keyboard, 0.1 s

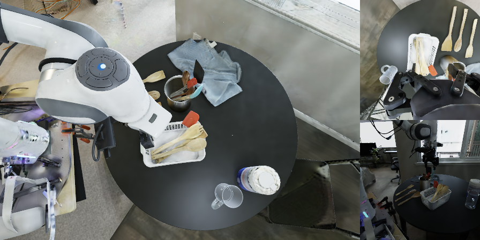R -102 561 146, 1 100 1, -24 0 97, 87. Camera 938, 0 96 29, 100 0 0

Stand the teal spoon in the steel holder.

> x1
